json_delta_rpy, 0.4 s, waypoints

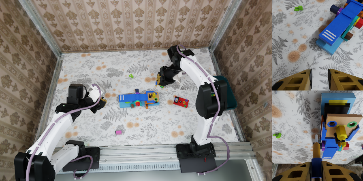R 357 -130 155, -1 52 -86, -100 -5 -2, 13. L 260 179 149, 49 -56 -67, -74 -67 1, 21. Camera -138 -9 939, 49 1 -87, -3 -100 -2

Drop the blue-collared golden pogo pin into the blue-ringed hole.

{"right": {"position": {"x": -23.2, "y": 3.2, "z": -1.9}, "rotation": {"roll": 0.5, "pitch": 1.0, "yaw": -2.2}, "grip": 0.00}, "left": {"grip": 0.21}}
